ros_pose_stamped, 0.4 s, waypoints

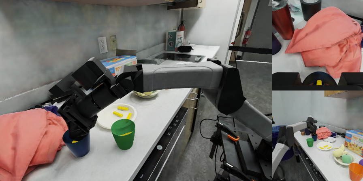R 596 269 78, 76 35 -55, 41 -91 -1, 23. Camera 288 473 374, 37 -81 -45, -92 -39 -5
pose: {position: {x: 0.5965, y: 0.2693, z: 0.0778}, orientation: {x: -0.862, y: -0.185, z: -0.460, w: 0.103}}
gripper: {position: 0.0225}

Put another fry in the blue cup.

pose: {position: {x: 0.5963, y: 0.2692, z: 0.0918}, orientation: {x: -0.856, y: -0.183, z: -0.472, w: 0.105}}
gripper: {position: 0.0223}
